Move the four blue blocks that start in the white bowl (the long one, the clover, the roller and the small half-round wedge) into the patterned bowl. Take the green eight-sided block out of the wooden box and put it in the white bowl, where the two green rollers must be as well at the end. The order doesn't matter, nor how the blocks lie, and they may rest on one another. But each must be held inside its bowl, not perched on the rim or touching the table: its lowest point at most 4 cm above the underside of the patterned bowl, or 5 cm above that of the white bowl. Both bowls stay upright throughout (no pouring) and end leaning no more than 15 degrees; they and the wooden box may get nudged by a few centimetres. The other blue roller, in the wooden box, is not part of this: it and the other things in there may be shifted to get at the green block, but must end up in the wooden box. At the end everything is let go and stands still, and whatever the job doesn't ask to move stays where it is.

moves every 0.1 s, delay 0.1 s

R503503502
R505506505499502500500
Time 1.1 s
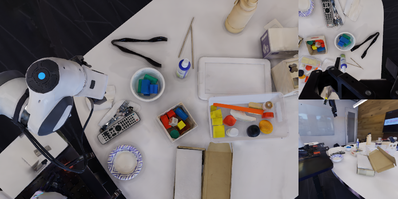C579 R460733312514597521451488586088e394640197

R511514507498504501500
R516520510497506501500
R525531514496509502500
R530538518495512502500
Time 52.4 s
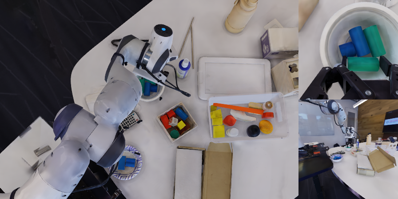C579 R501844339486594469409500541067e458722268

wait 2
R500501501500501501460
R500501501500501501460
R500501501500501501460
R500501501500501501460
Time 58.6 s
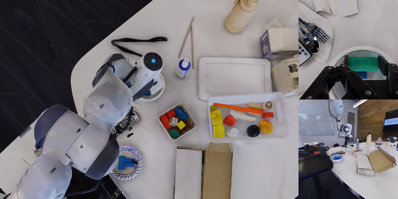C579 R486837335479598502507500600060e457690262

hold
hold
hold
R499499500500500500514
R499499500500500500511
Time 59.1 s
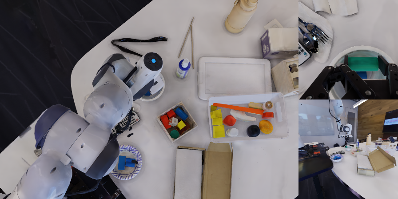C579 R486837336479598502507500600060e457690262

R499499500500500500511
hold
hold
hold
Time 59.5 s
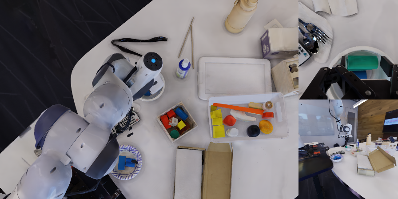C579 R486837336479598502507500600071e456690262

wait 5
R499496497
R498493495
R498483495
R497473495
R506471492499500495500
R515473489498500492500
R522482486497501488500
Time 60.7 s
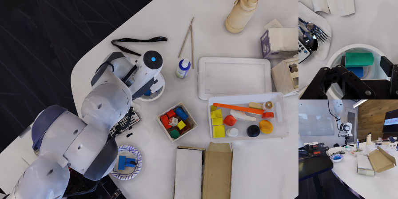C579 R487833337480598503507499600071e455687262

R528492485497501485500
R525498485497501486500
R521501486497501487500
R514501487497500490500
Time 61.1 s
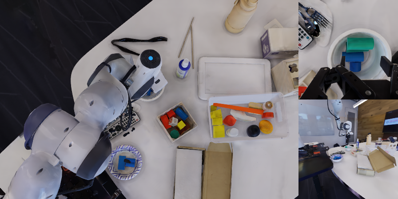C579 R495830335492600502508499600071e452684263

R510500489498500493500
R506499491498500495500
R504498492499500497500
R503498492499500497500
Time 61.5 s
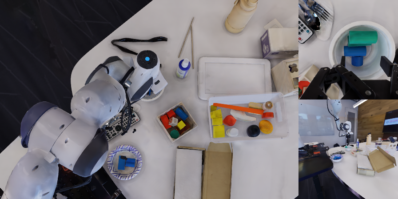C579 R497830334498600501509499600071e450684264

R502498492
R501498492
R501498493
R500497494
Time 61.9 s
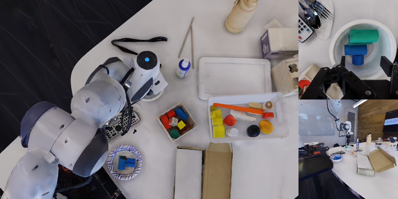C579 R498831333499600501509499600071e450684264

R499497496
R499497498
R500498499
hold
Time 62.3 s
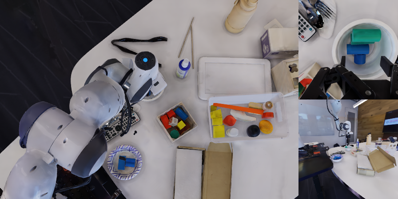C579 R498830332500600500509500600071e450683263

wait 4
R501504502
R502507502
R502509503
R502512503
R502515503
R503516504500499500500
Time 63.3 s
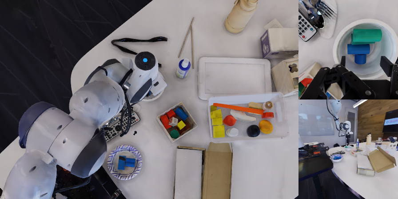C579 R498830331500600500509500600071e450683263

R504517505
R504517506
R505516507
R505516508
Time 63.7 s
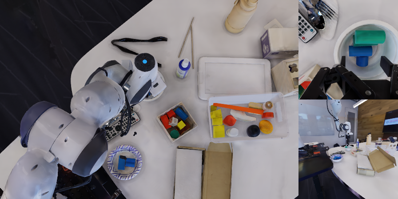C579 R497833331500600499508501600071e450685264

R506517508
R506516508
R506517508
R506518507501498500500
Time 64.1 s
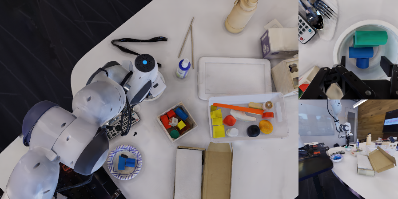C579 R497835331500600499508501600071e451686265

R505517507
R505517507
R506517507
R506516508
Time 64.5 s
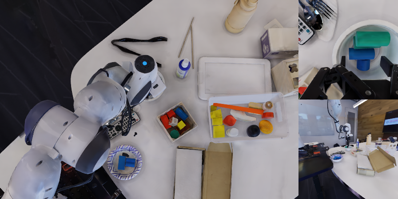C579 R498838331500600499508501600071e451688266

R506517508
R506518507
R505517507
R505518507
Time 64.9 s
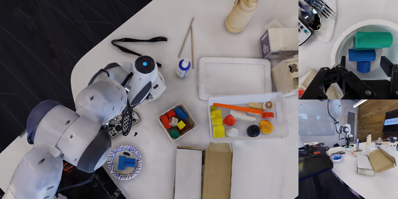C579 R498840331500600499508501600071e451690266

R505518508
R506517508
R506517509
R505516511
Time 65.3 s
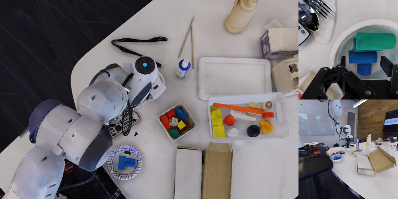C579 R498843331500600499508501600071e452693267

R505515511
R505515511
R504516512
R503515511
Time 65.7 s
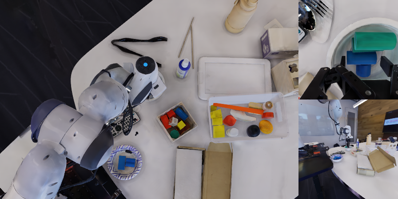C579 R498845332500600499508501600071e452695267

R502514509
R501513506
R501511505
R501510506
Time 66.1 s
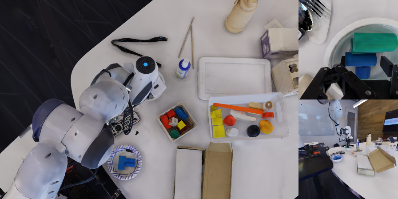C579 R498846332500600499508501600071e452696268

R502509506
R502508507
R502508507
R502508507
R502508506
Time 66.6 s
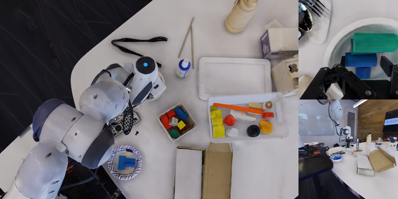C579 R498847333500600499508501600071e452697268

R501506505
R501504503
hold
hold
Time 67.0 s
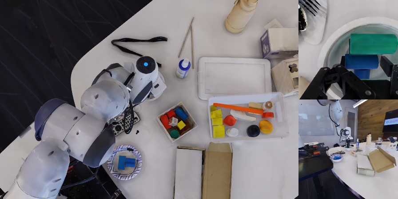C579 R499849334501600500507500600071e453699269

R500498499
R499498499
R499498499
R499498499
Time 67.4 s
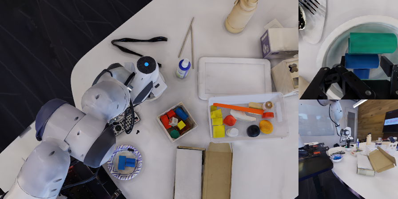C579 R499849334500600500506500600071e453700269

R498498499
R498498499
R498498499
R499498498
R499498498
R499498498
R499498498
R499498498
R499498498
R499498498
R499498498
R499499498
hold
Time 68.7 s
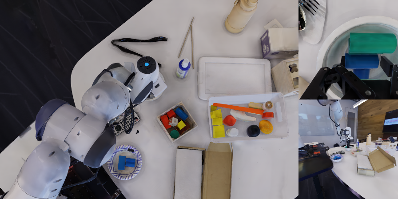C579 R499849334500600500507500600071e453699268

R500500499499500500460
R500500499499500500460
R500500500499500500460
R500501499499500500460
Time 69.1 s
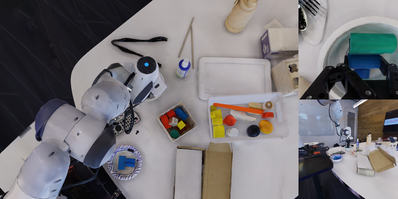C579 R499849334500600500507500600060e453699268

R500501499499500500460
R500501500499500500460
hold
hold
hold
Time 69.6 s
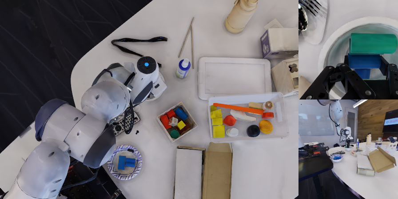C579 R499849334500600500507500600060e453699268

hold
R499497499
R498493497
R498481497
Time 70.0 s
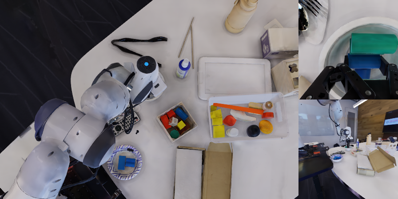C579 R498849334500600499506501600060e453698268

R498470497
R497453497
R497440497
R492428485
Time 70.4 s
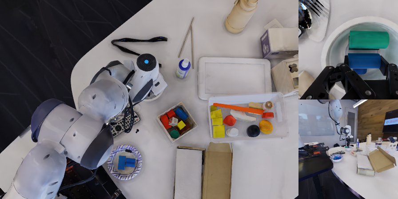C579 R499842334500600499506501600060e452693267

R488421473500500502490
R480432449500500504490
R474445430501500506490
R470466415501500507490
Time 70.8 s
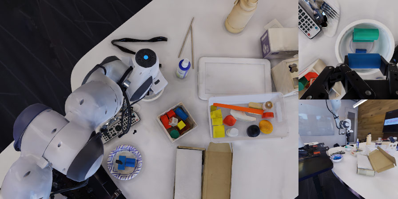C579 R497822329498600499507501600060e448677260

R468481408502500507490
R468490409503500507490
R468495411504499506490
R469496413505499505490
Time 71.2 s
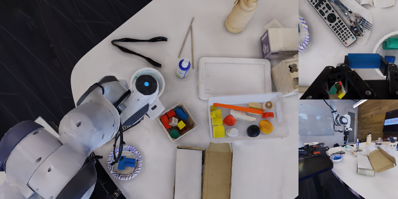C579 R489817302489599497507504600060e448663247

R470495415505499504490
R471496416505500504490
R473497417504500503490
R477504422504500503490
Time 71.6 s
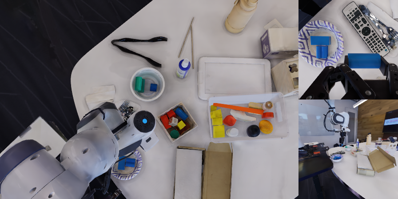C579 R480819275480598498507504600060e449657235

R480511428504499502490
R487525446504499501490
R492537461503499499490
R498545482503500498490
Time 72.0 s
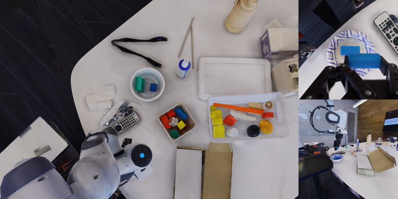C579 R473823252474597499507503600060e453656227

R502551497502500498490
R504549506502500498490
R508544510503500497490
R509535509503500497490
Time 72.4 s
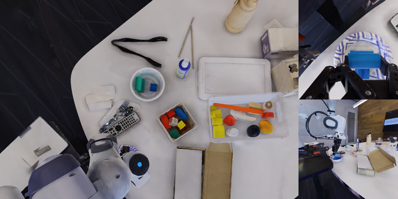C579 R470834247473596499506503600060e463664228

R508526508503500497490
R508517507503500497490
R510510507503500497490
R510506508503500496490
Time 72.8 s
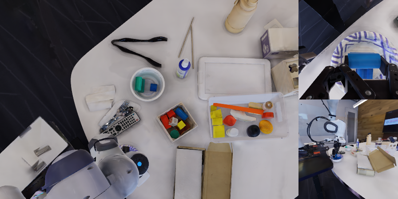C579 R469841247473596499506503600060e468670231

R511504508503500496490
R510504507503500496490
R509504507503500497490
R507504506502501498490
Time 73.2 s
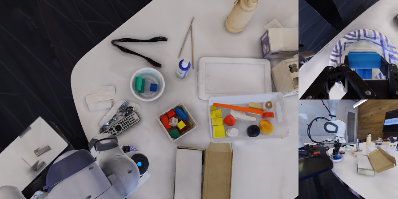C579 R470842248474597499506502600060e468671231

R505503504
R503502502
hold
hold
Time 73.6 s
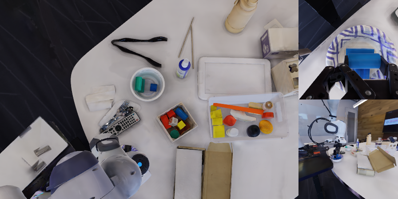C579 R472842249475597501507501600060e470672230

hold
hold
R500499500500500500514
R500499500500500500508
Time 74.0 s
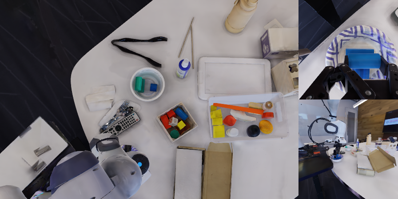C579 R472843249475597501507500600060e470672230

R500499500500500500508
hold
hold
hold
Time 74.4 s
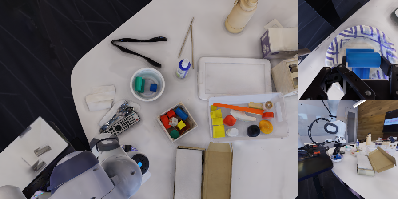C579 R472843249475597501507500600067e469672230

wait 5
R497495498
R495492497
R495480497
R496469496
R497452498
R497438499
R503434518499500499500
